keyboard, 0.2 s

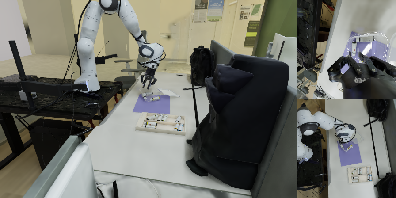R -23 476 1294, -30 95 -8, 92 31 24, 31. Camera 570, 0 41 91, 100 0 0

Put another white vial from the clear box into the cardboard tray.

> a2 f13 w1
